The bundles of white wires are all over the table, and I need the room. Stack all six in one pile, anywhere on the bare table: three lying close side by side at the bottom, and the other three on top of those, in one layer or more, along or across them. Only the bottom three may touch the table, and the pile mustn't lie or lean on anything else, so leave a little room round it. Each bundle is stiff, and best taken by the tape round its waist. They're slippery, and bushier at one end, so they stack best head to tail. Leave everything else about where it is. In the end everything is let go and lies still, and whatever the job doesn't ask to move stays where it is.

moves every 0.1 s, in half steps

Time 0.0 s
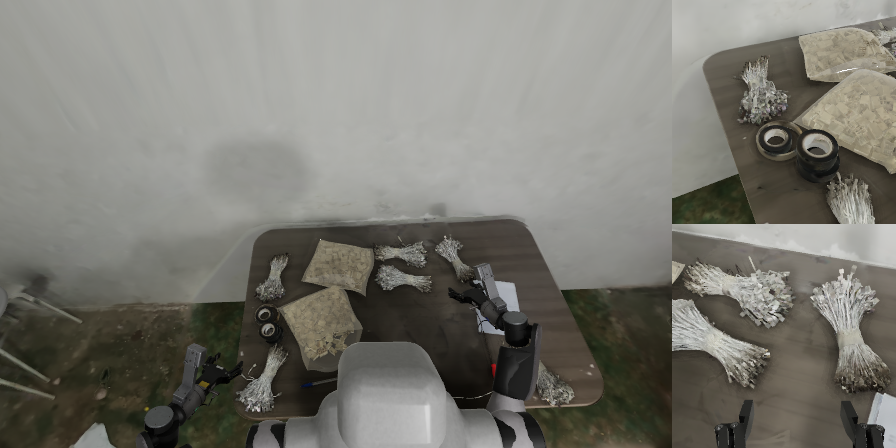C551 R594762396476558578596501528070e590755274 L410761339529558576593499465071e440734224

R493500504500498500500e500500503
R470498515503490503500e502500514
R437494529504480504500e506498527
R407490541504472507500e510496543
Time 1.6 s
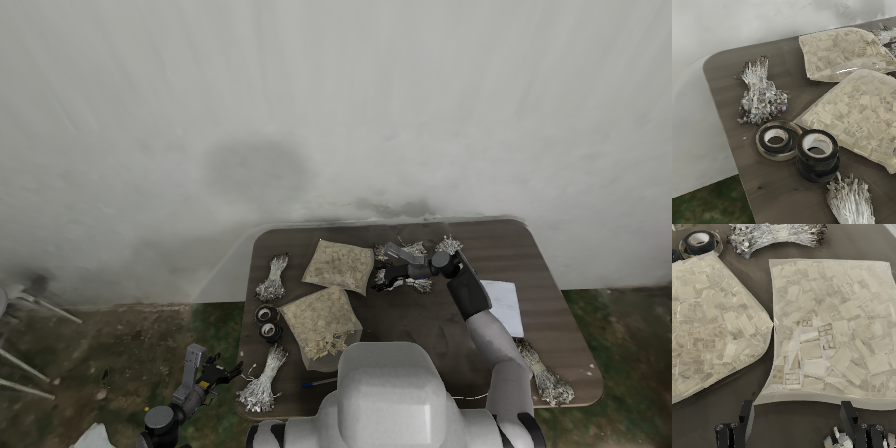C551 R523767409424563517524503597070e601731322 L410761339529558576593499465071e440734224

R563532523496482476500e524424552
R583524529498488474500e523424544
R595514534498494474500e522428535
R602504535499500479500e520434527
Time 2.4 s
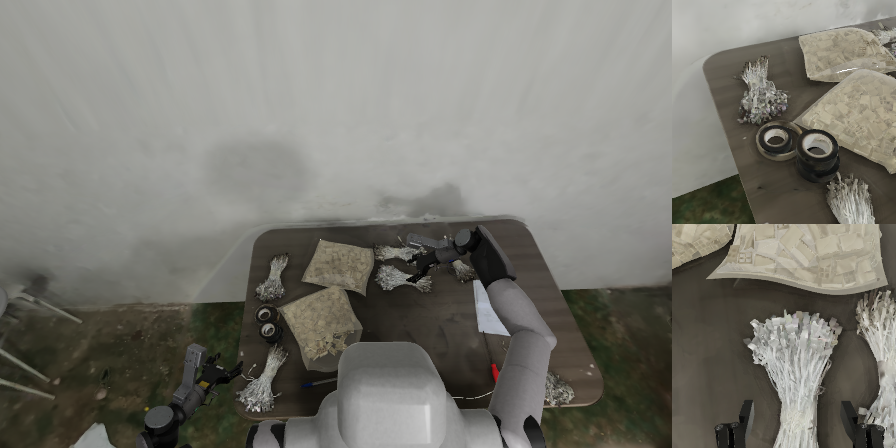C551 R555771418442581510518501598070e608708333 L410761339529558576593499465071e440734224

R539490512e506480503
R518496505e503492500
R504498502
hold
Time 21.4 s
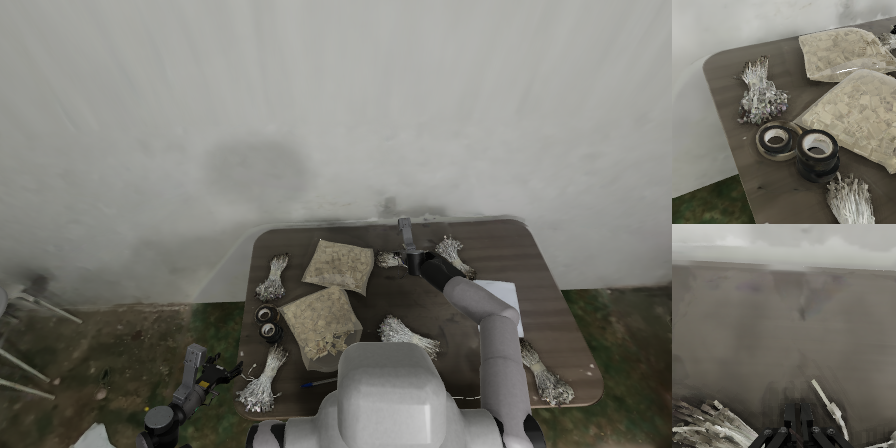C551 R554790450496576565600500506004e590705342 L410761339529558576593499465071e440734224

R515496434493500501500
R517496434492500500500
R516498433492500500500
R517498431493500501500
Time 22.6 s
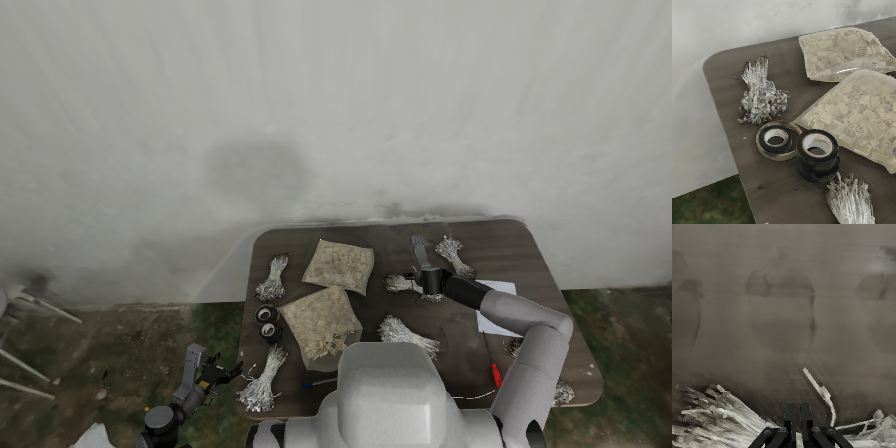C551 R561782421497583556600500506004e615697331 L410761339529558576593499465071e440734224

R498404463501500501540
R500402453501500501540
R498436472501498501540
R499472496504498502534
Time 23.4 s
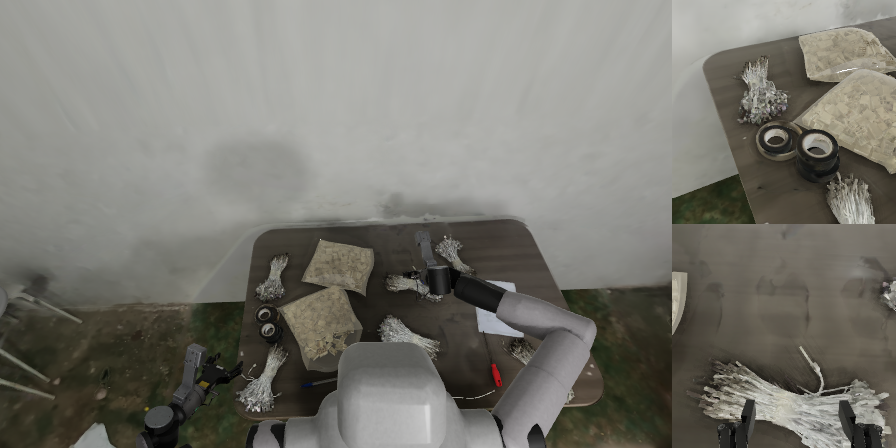C551 R561769415497583556600500506068e622692326 L410761339529558576593499465071e440734224

hold
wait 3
R497498503500498500500e499498501
R493498510503496500500e497498503
R485496517504490502500e494498506
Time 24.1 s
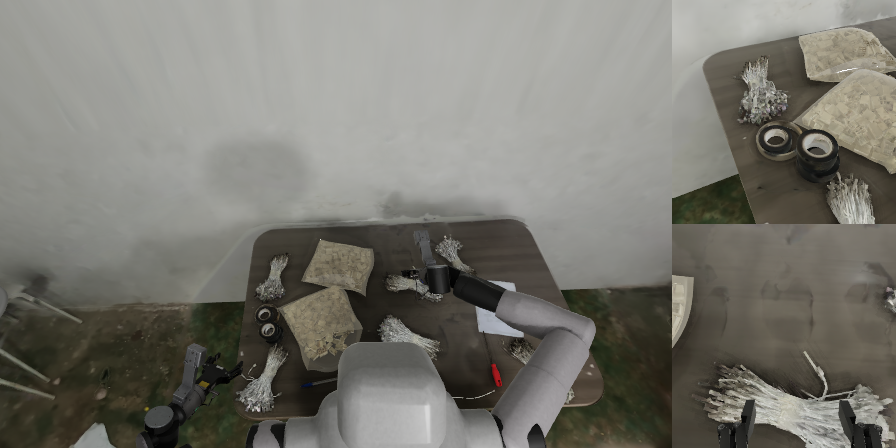C551 R559768416494582557600501508068e621692327 L410761339529558576593499465071e440734224

R475496523506486500500e490496510
R470494529508482500500e487496512
R460494530508476500500e484494515
R457496530508472500500e483492517
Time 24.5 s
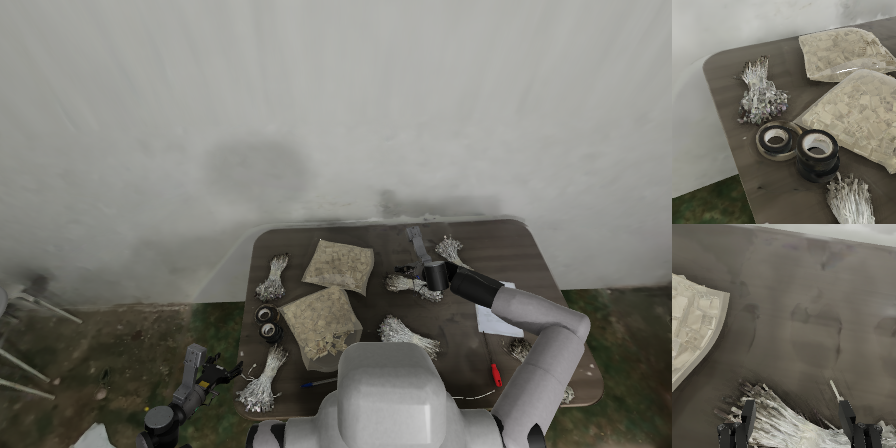C551 R552766422485578561597501523068e618691329 L410761339529558576593499465071e440734224

R452494531510470499500e480492519
R450496528507466496500e475490521
R447500523506462494500e472490523
R450502517504462493500e471488522
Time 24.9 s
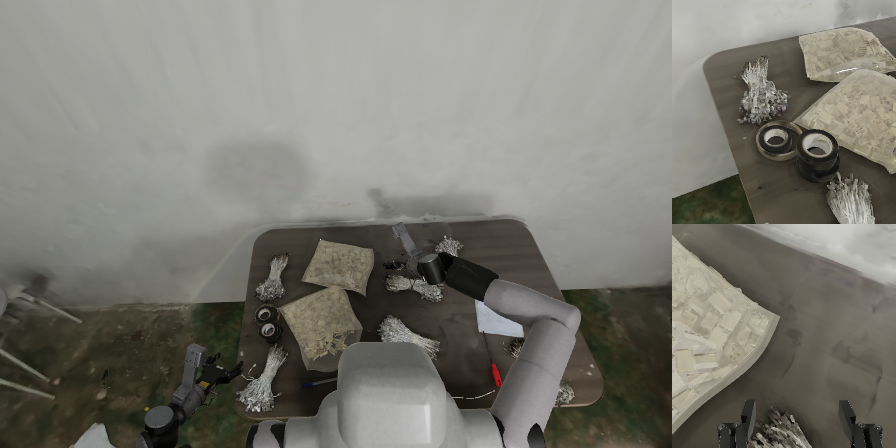C551 R540765427470575559588498547068e614689334 L410761339529558576593499465071e440734224

R456506509502460490500e471486522
R460508505500458486500e468484522
R470514498498458483500e467484523
R479518490493460481500e465482522
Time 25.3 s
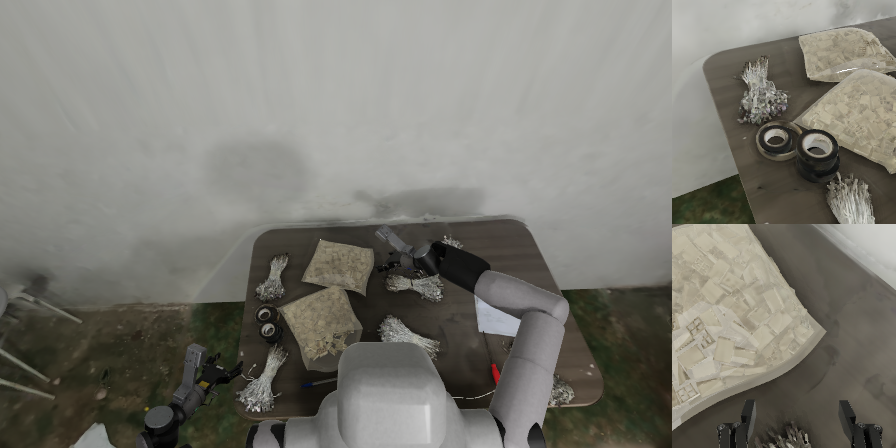C551 R532767426461579547569491572068e607686338 L410761339529558576593499465071e440734224

R492520486491462479500e464482520
R505518485491462476500e464482520
R517518483488466473500e464480517
R530516482484472471500e463480516
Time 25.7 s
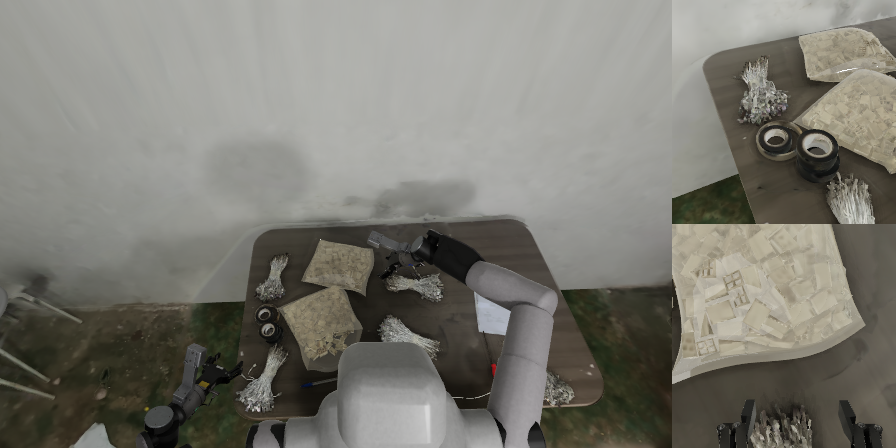C551 R533771422465589530546489588068e600682341 L410761339529558576593499465071e440734224

R537510481484474471500e464480515
R547504483485478470500e466480513
R554498484484482468500e467482512
R556492486484486468500e466482510
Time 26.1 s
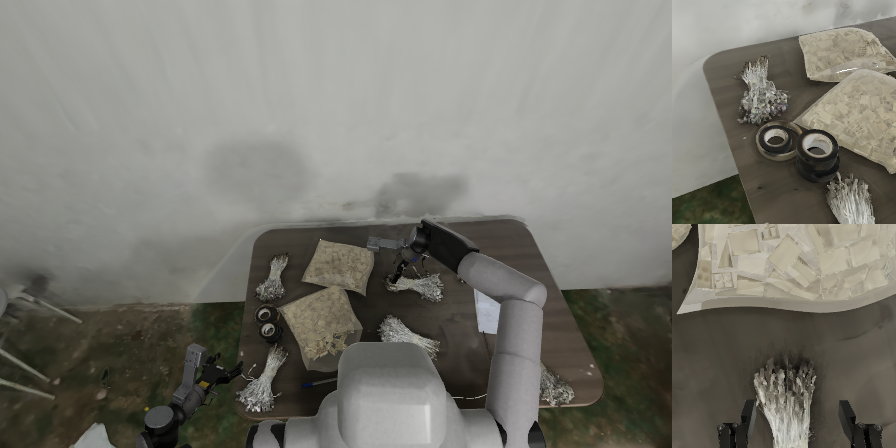C551 R542772417481597513529492595068e594679344 L410761339529558576593499465071e440734224

R554486487484492471500e469484508
R553480489485494473500e473484506
R550478491488496476500e477484505
R545476493491498479500e479486504
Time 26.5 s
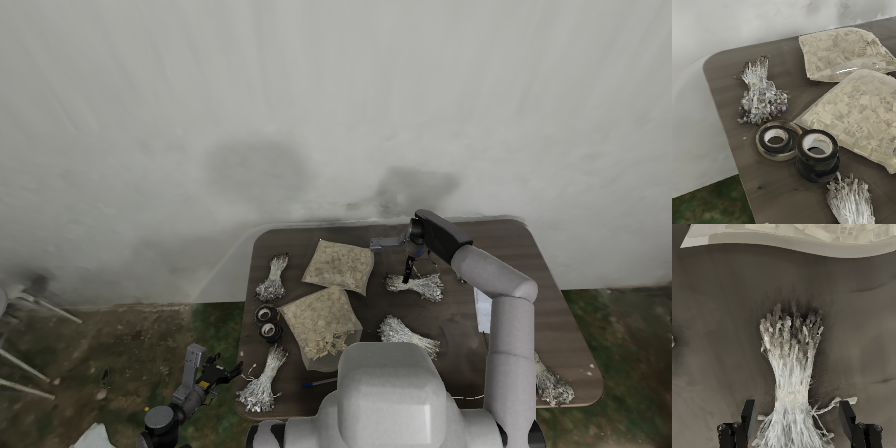C551 R552769414498600502524498597068e588676345 L410761339529558576593499465071e440734224

R538478494491500481500e483488502
R531480495493502484500e486490502
R523486498496502490500e490492501
R516490499497502494500e496494501
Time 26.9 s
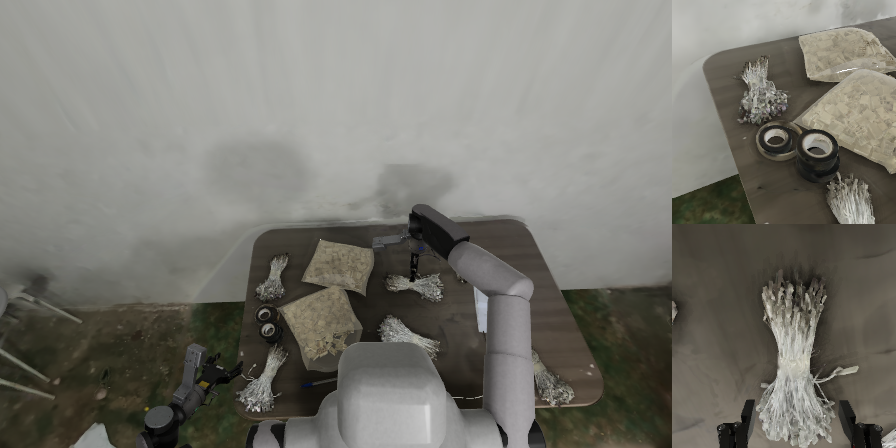C551 R557765413507600498524500597068e586674346 L410761339529558576593499465071e440734224

R508496500e497498500
R504498499
R504500499
R504500499
R506500500
R506500500
hold
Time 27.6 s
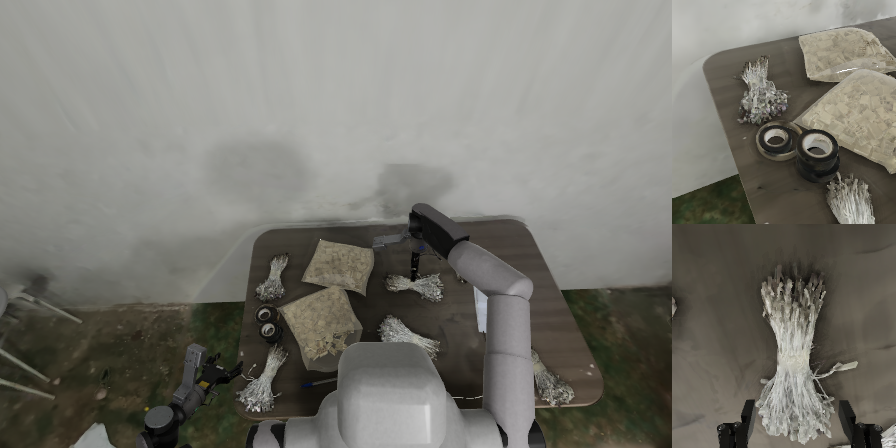C551 R558765413508600498524500597068e585675346 L410761339529558576593499465071e440734224

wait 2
R503534503501498499500e496520504
R504598502500494500500e488558508
R502622493497492500500e486572508
R499576487e490546504
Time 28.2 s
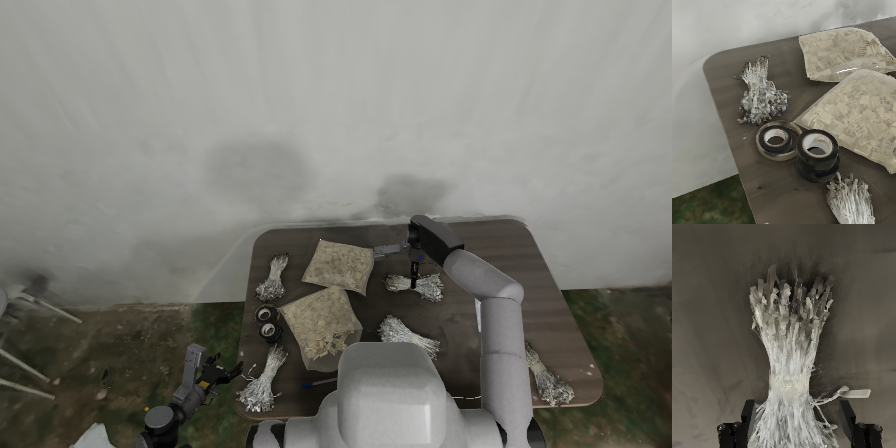C551 R560780414509600498521500598068e584682347 L410761339529558576593499465071e440734224

R496524493
R494502500
R497502500
R497502500
R496502498
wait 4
R500530500
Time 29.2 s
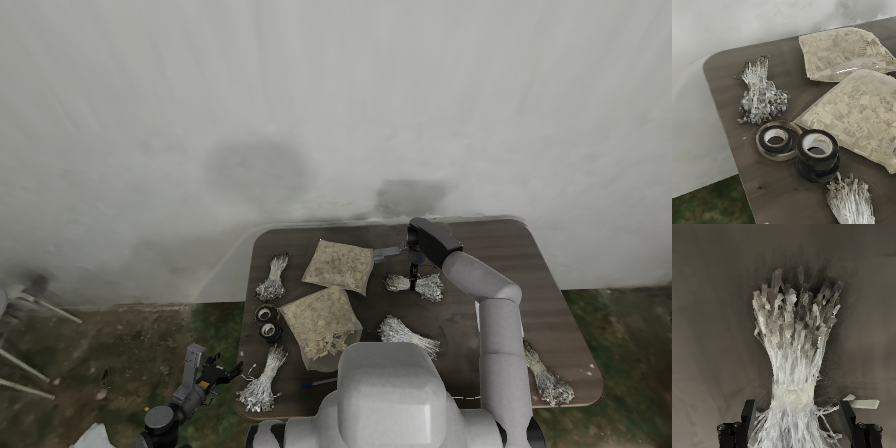C551 R559782414509600498521500598068e583685347 L410761339529558576593499465071e440734224

R500558500
R500552494
R500530494
R500508500501502501460
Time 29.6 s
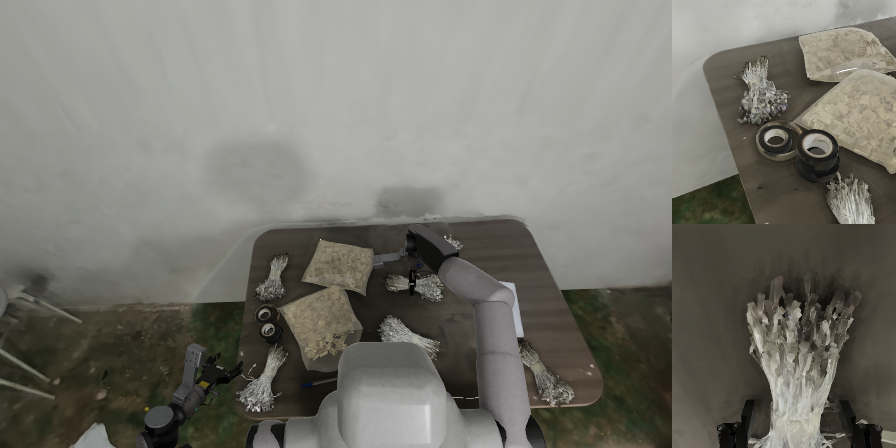C551 R559790413509600498521500598062e581690347 L410761339529558576593499465071e440734224

R499502501501502501460
R500500500499500501460
R501498501500500500463
R501498501500500500468
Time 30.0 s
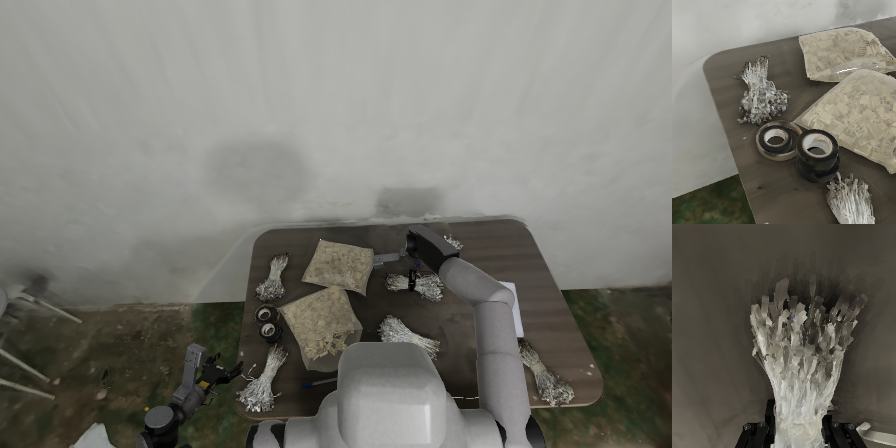C551 R559790413508600498521500598033e582690347 L410761339529558576593499465071e440734224

R500498500500500500469
R500498500500500500469
R501490501
R501482501
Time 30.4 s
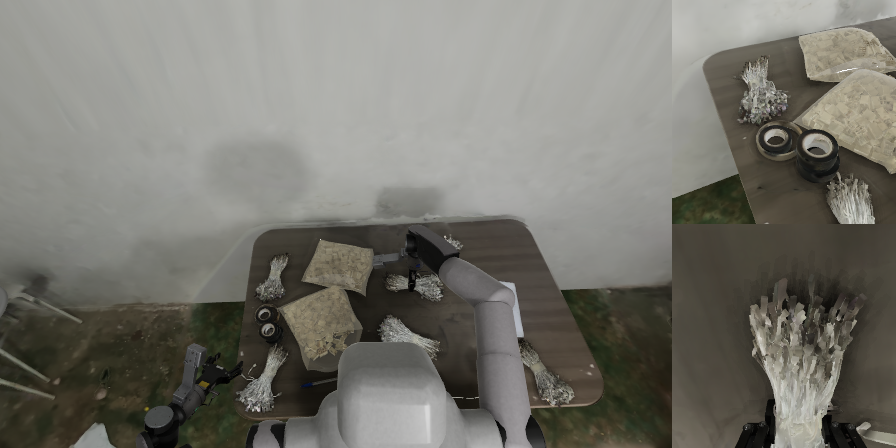C551 R559790413508600498521500598032e582689347 L410761339529558576593499465071e440734224

R503464503
R503452503
R501434504
R501422504
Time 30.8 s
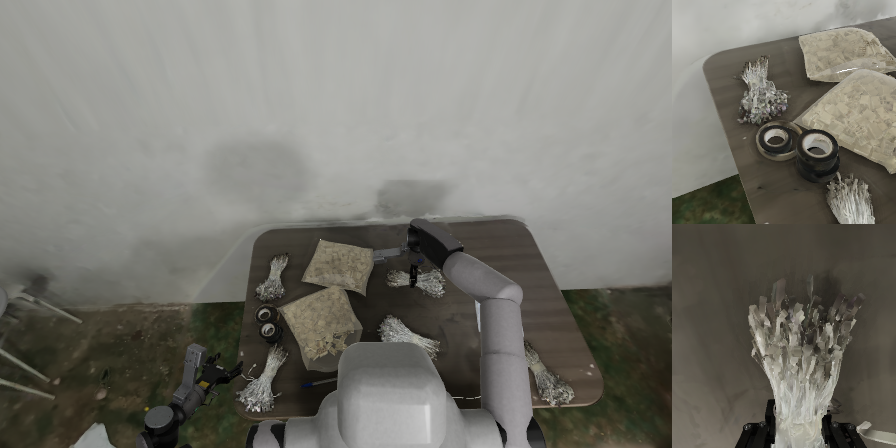C551 R559780412508600497521501598032e585683346 L410761339529558576593499465071e440734224

R521404494503486500490
R543394481503470500490
R536430488503480500490
R514470500
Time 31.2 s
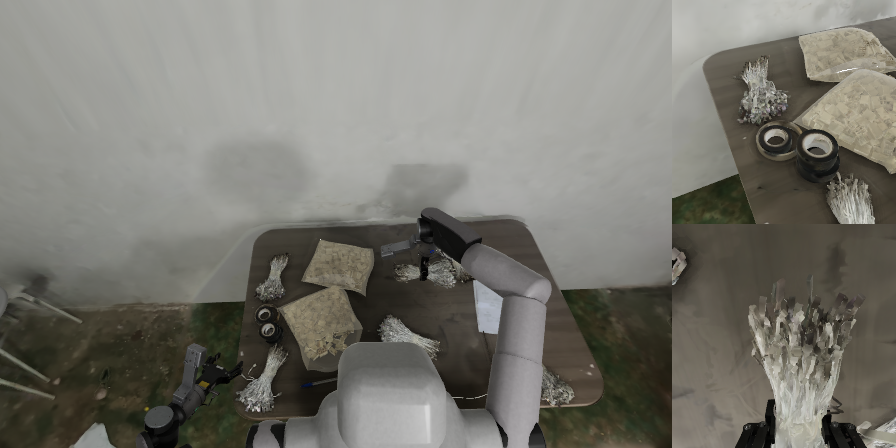C551 R564765410508600499508500600032e593671343 L410761339529558576593499465071e440734224

hold
hold
R503496503
R503496503
hold
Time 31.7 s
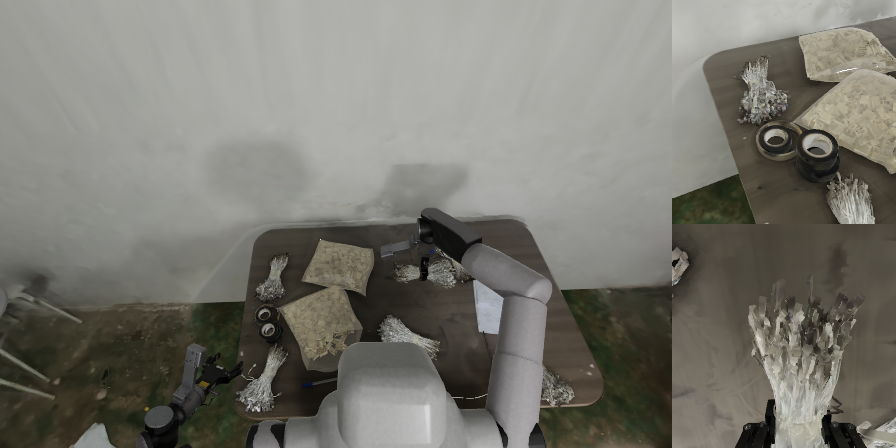C551 R564765410508600500508500600032e593671343 L410761339529558576593499465071e440734224

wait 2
R504500504501496499490e499500501
R514502517506488494490e500500500
R524502537514478489490e503500500
R531500553522468485490e506500497
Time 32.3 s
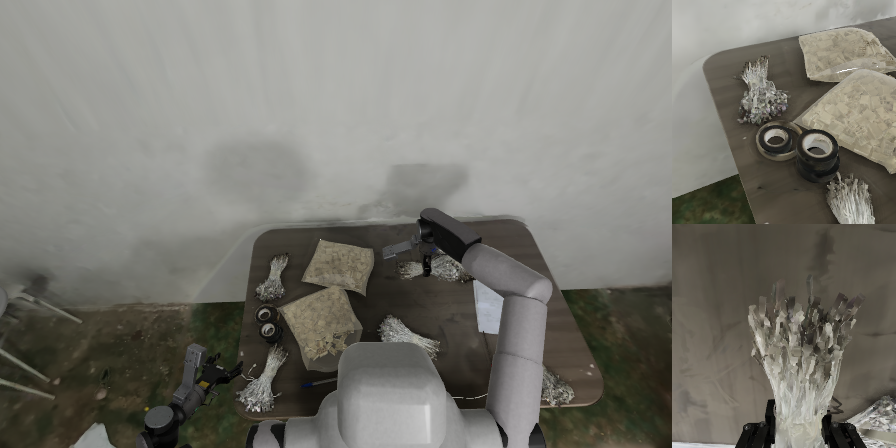C551 R567765414512599506500494600032e593671343 L410761339529558576593499465071e440734224

R532500560525458482490e510498496
R528496564526448481490e511496495
R518492566526440481490e514496495
R505490561523436481490e516496493
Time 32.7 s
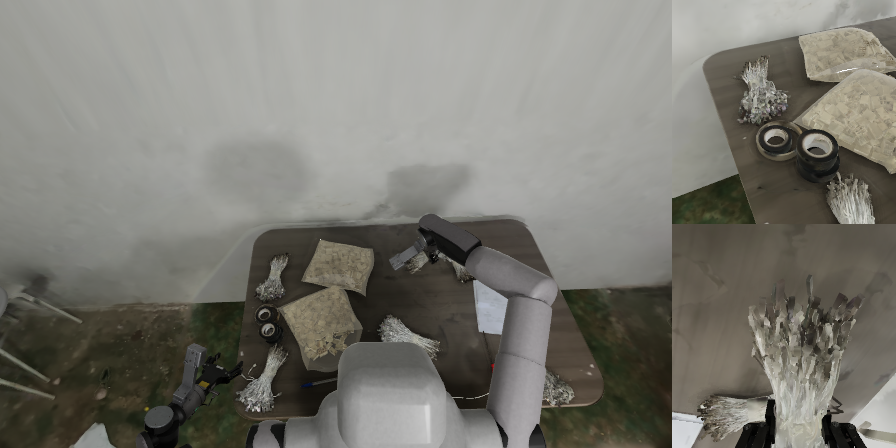C551 R573764430519592535456477586032e596670342 L410761339529558576593499465071e440734224

R493492551520434481490e514496495
R479496536516430482490e513496493
R471504516509430483490e513496493
R469512499503434483490e513498493
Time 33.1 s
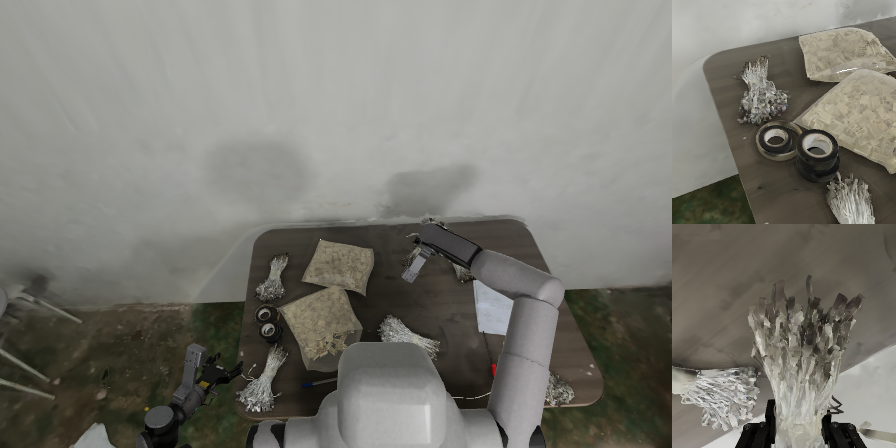C551 R568763437508586551416478550032e599670341 L410761339529558576593499465071e440734224

R472518485499440484490e511500495
R475522474493446487490e511498495
R481522468490454487490e509498495
R487520469492462488490e507498496
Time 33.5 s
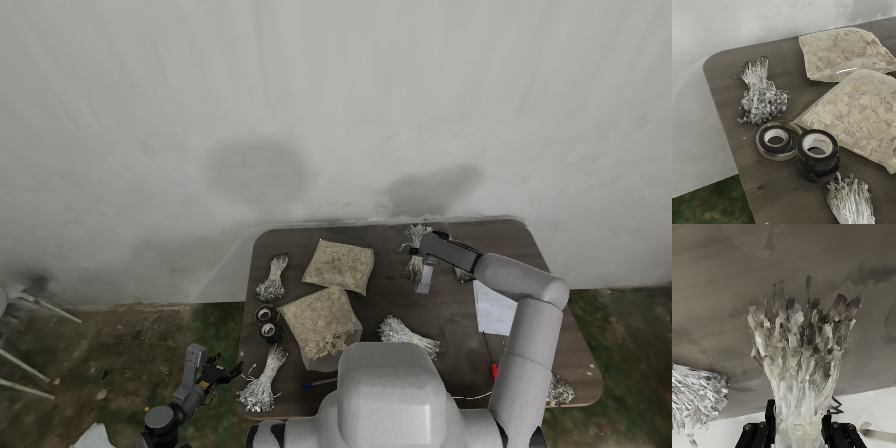C551 R564768432498587548402489516032e601670340 L410761339529558576593499465071e440734224

R491516473493472493490e507498496
R496510482494486497490e506498497
R499504493e501498499
hold
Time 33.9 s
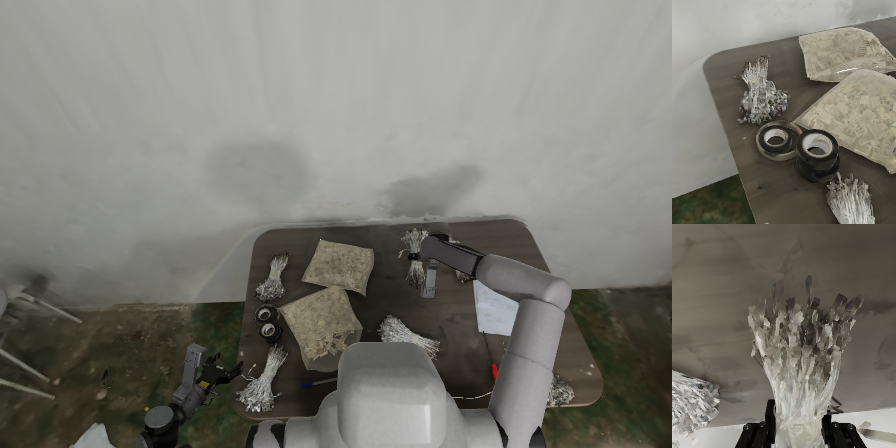C551 R563770428496589545401491507032e601669339 L410761339529558576593499465071e440734224

hold
hold
hold
R497498503501498499490e500500500
R494498506503492500490e500500500
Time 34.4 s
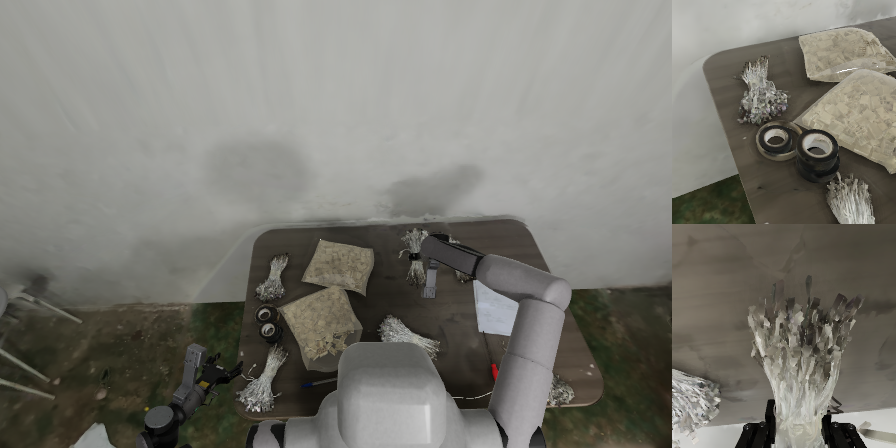C551 R563769429495589546401491506032e601669339 L410761339529558576593499465071e440734224

R488498508506484500490e501500499
R488498508506478497490e501502499
R487500507504474496490e503504500
R483502505504470496490e503506500
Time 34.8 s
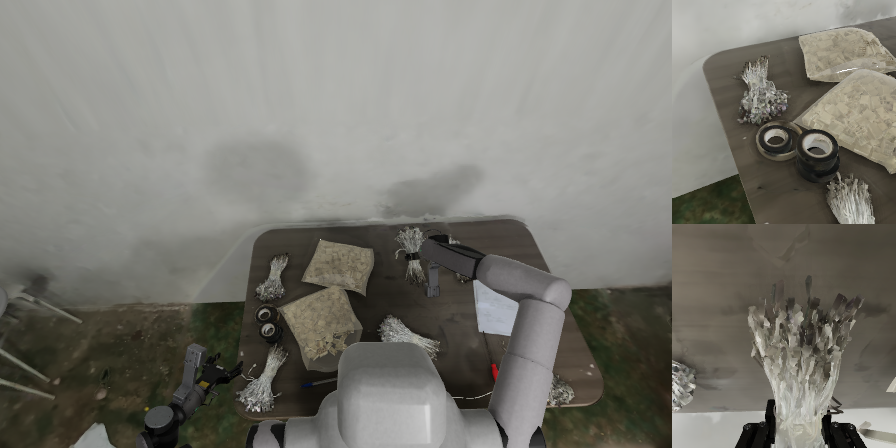C551 R559769430488587548401493488032e601670339 L410761339529558576593499465071e440734224

R484506501504466496490e503506500
R485512493502462496490e503506500
R492518483497460491490e503506500
R499522473495460489490e504508499
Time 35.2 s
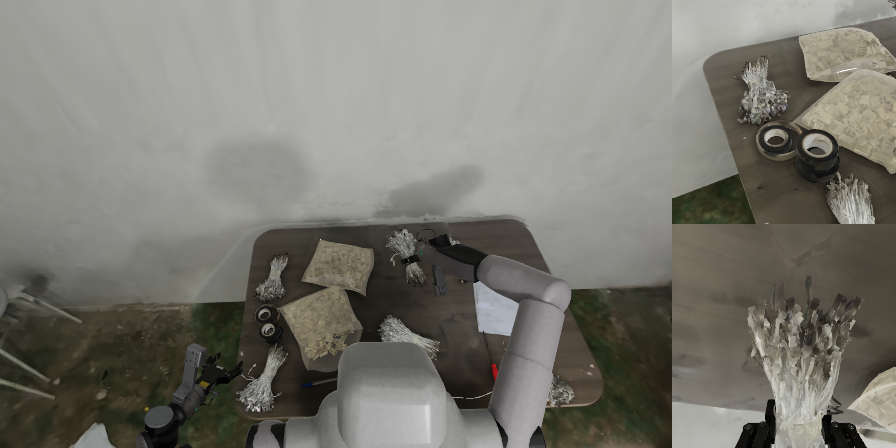C551 R556771428479587544409498459032e602671339 L410761339529558576593499465071e440734224

R507526466492460488490e504508499
R514528459489460488490e504508499
R524530455486464485490e503508500
R534532451483468483490e503508500
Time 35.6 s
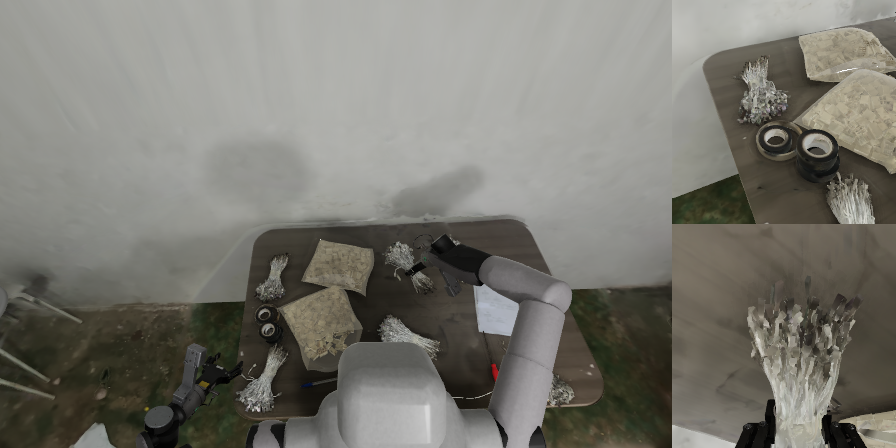C551 R558776419477593529425502434032e602672339 L410761339529558576593499465071e440734224

R540530452482470481490e503508500
R545528452482474481490e503508500
R548524455483480483490e504506499
R546520459485484484490e504506499
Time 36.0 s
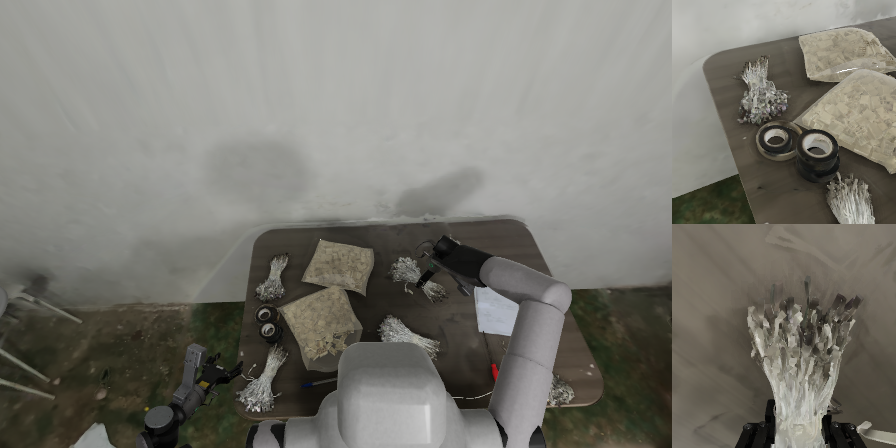C551 R566780410485598514439502421032e603673339 L410761339529558576593499465071e440734224

R546516464485488484490e503506500
R539512471488490487490e501506501
R529510481492494491490e501504501
R519508488494498494490e500504500
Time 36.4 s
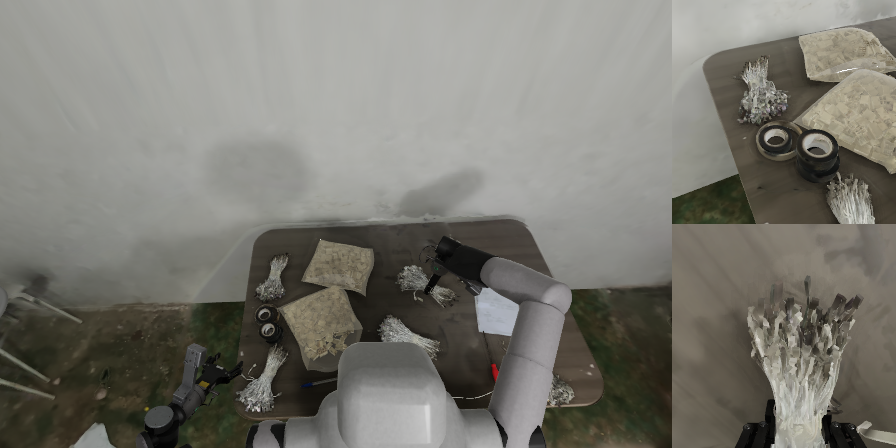C551 R573782405492599506444500417032e603673339 L410761339529558576593499465071e440734224

R513506493e500504500
R506504497
R504502499
R504502499
R504502499
R504502499
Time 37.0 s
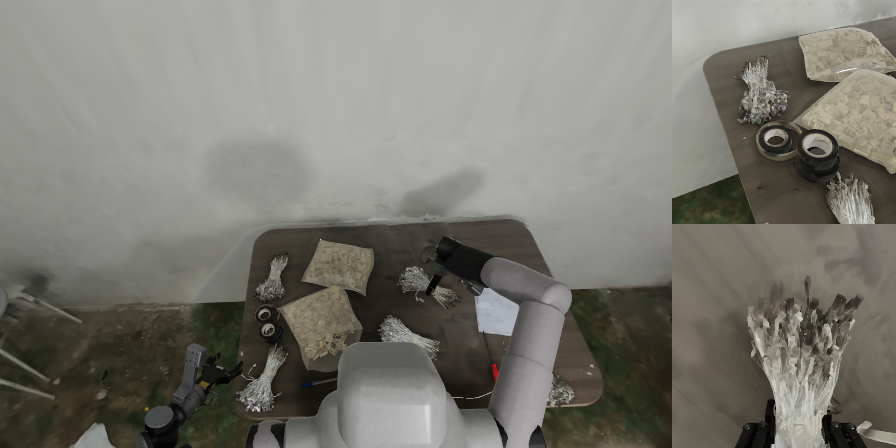C551 R574782404493600505444500417032e603674339 L410761339529558576593499465071e440734224

hold
hold
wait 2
R500522500
R500542500
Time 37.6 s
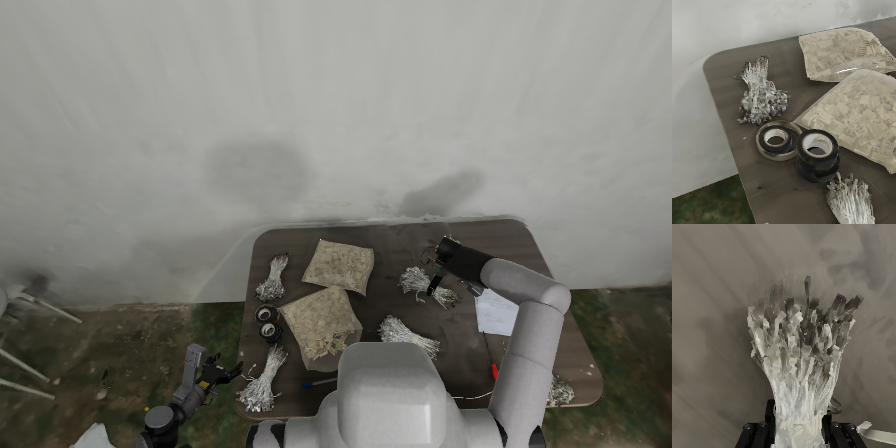C551 R574785404493600505444501417032e603675339 L410761339529558576593499465071e440734224

R499540499
R496526498e510536499
R494510503501500501520e513528496
R494506497498502504520
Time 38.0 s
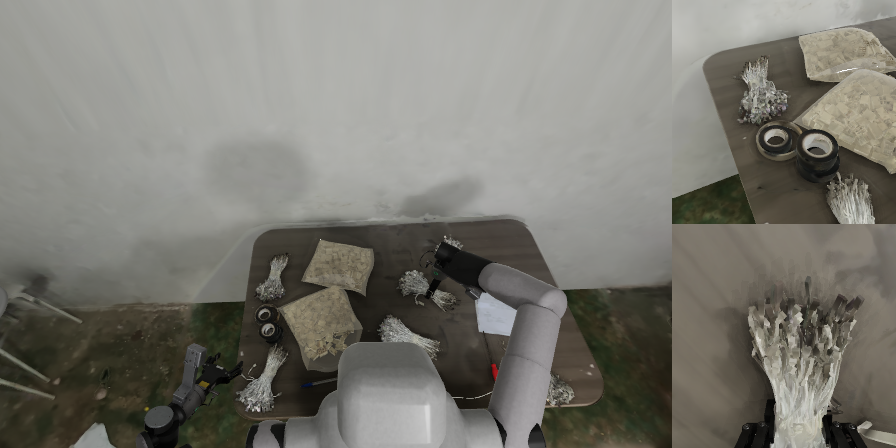C551 R574789404493600505444501417040e604680340 L410761339529558576593499465071e440734224

R497502497499500501518
hold
R497502497
R497502497
hold
R500484497
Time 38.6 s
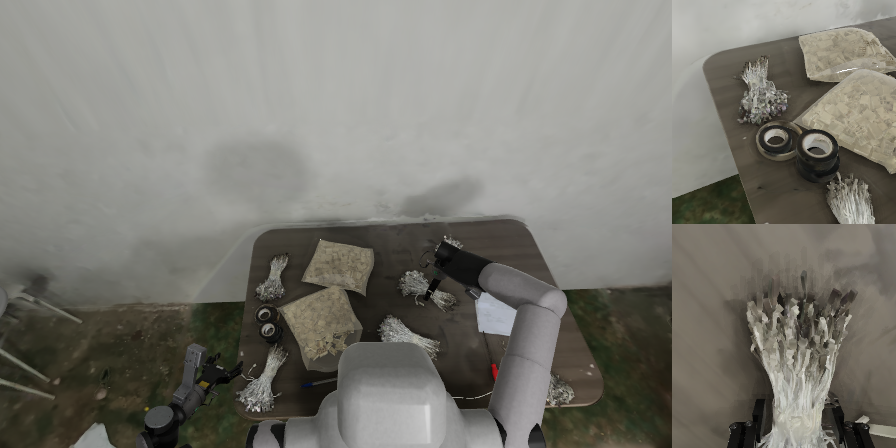C551 R574789404493600505444500417051e604680339 L410761339529558576593499465071e440734224

R502466496
R507436499501500499517
R508418500501500499517e529466478
R523402486503500500511e546456462
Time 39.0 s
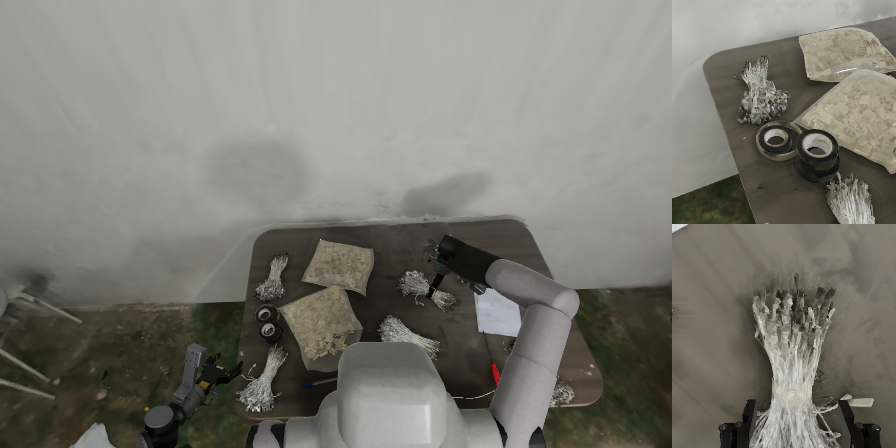C551 R575777402494600504445500417066e608674336 L410761339529558576593499465071e440734224

R533394471
R555402453
R567412445
R570420437
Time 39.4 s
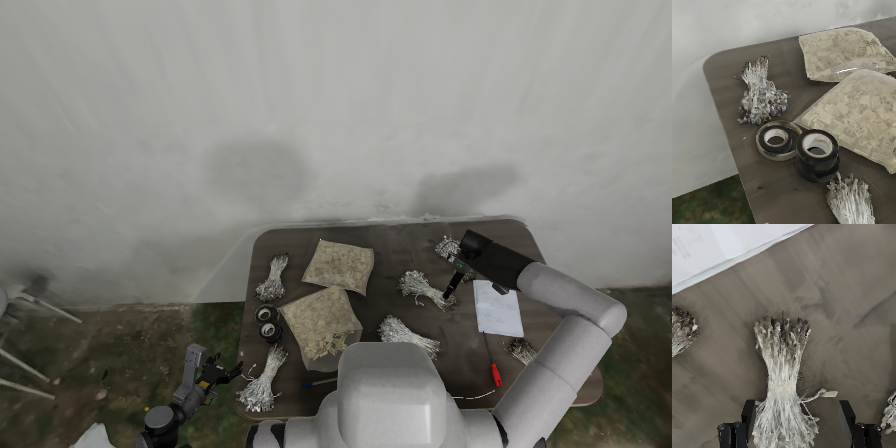C551 R584762394493600504445500417067e619665325 L410761339529558576593499465071e440734224

R568418438e566482410
R567418440e562490408
R562420441
R536450466
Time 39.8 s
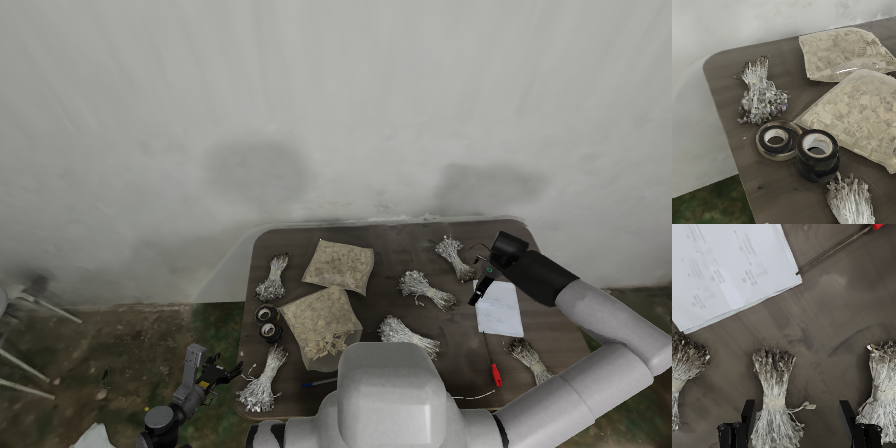C551 R598747380494600504445500417067e631661308 L410761339529558576593499465071e440734224

R512478492
R501496499
hold
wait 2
R499504499499502501500e500504500
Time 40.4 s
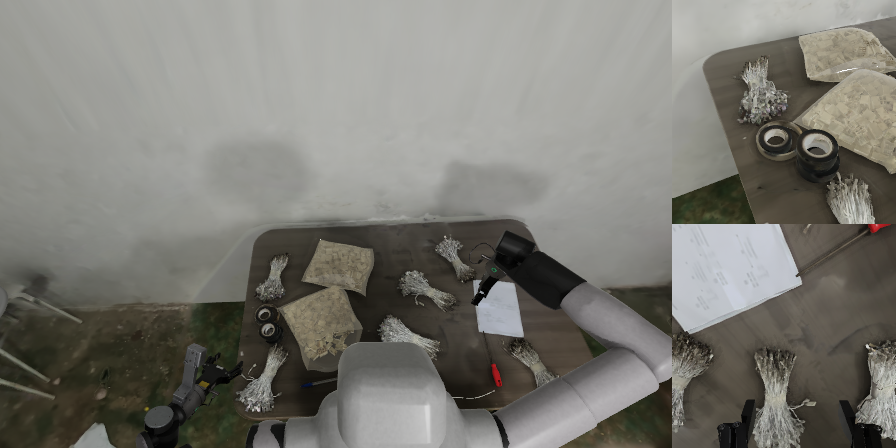C551 R599744379493600505444501417067e632661305 L410761339529558576593499465071e440734224

R492518494498504507500e509518497
R482540487498506516500e517538489
R478558477498512521500e526558478
R481570468498518527500e531570465
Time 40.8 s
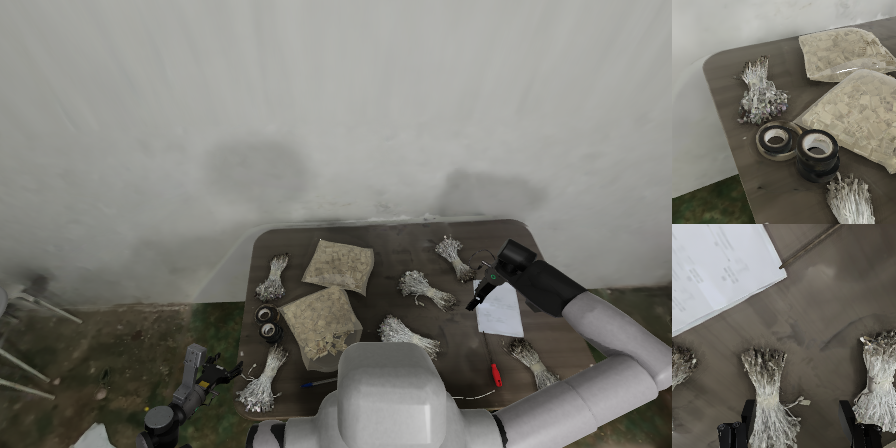C551 R596752377483598506439494421067e636670301 L410761339529558576593499465071e440734224

R491576459496524528500e532576450
R510576449496532525500e530576433
R530572441497538520500e526568414
R556566434497544514500e520554399
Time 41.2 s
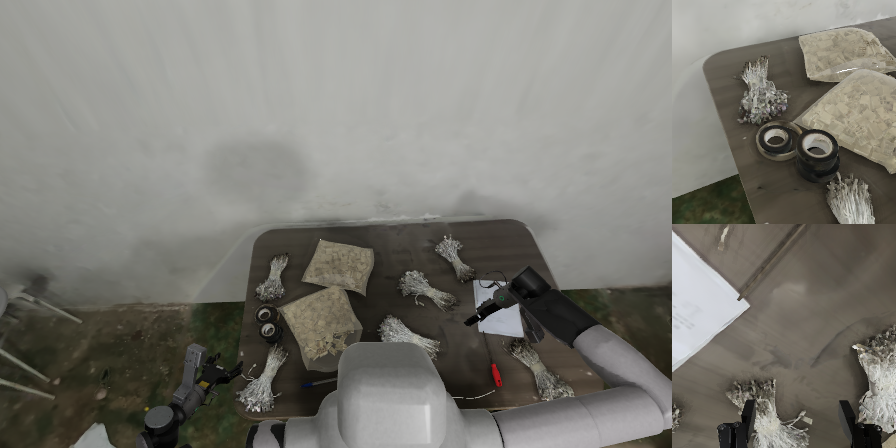C551 R598764370470595511427484434067e641682290 L410761339529558576593499465071e440734224

R581558423496548507500e513534389
R604550412494550500500e503512384
R616534407495548491500e495492387
R624518402493544484500e489474395
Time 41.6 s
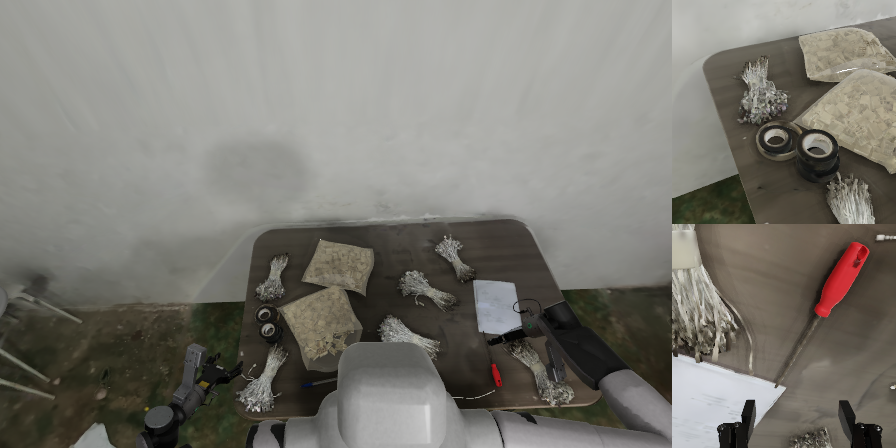C551 R620773352477595520407485466067e642685266 L410761339529558576593499465071e440734224

R623504400492540480500e483460409
R614494408491534479500e478454424
R594486419492526480500e479454443
R571484438495518483500e483462459
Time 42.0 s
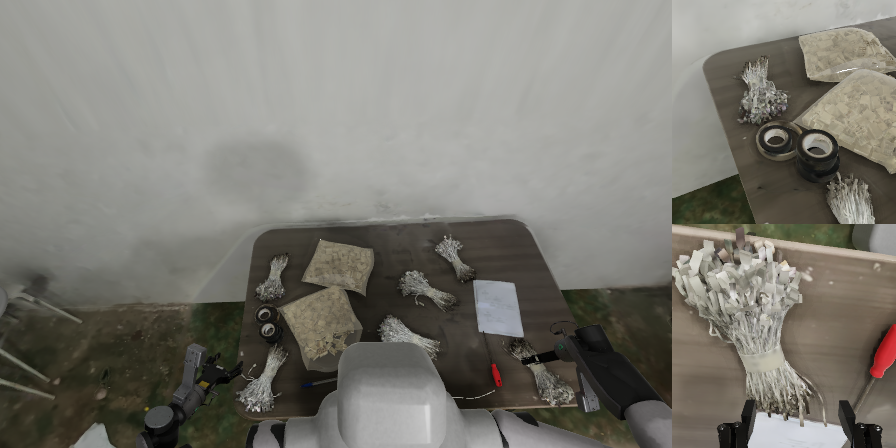C551 R641772336495598518401497487067e638678252 L410761339529558576593499465071e440734224

R543488462496510490500e488474476
R516494485e496490493
R503498497
hold
